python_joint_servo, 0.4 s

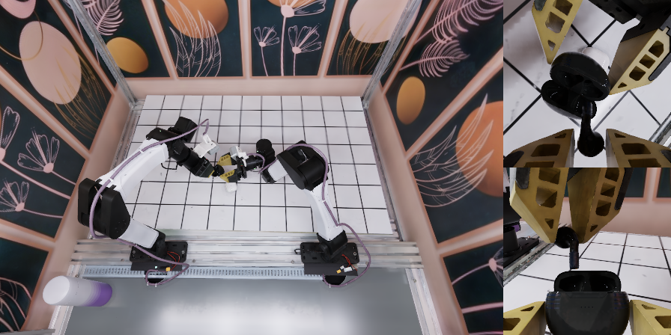R joints 36 130 59 71 -71 1, 282 87 105, -27 96 0, 96 27 -2, 50. L joints -23 85 69 -60 23 17, 256 128 146, 4 -44 -90, -69 -67 29, 15. Camera -186 -53 947, 49 2 -87, 1 -100 -2
right.servo_j([0.627, 2.267, 1.032, 1.231, -1.236, 0.011])
right.gripper.move(0.050)
left.servo_j([-0.395, 1.491, 1.202, -1.044, 0.398, 0.292])
left.gripper.move(0.015)

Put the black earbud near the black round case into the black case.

right.servo_j([0.627, 2.267, 1.031, 1.231, -1.236, 0.011])
right.gripper.move(0.037)
left.servo_j([-0.415, 1.499, 1.182, -1.013, 0.394, 0.273])
left.gripper.move(0.011)
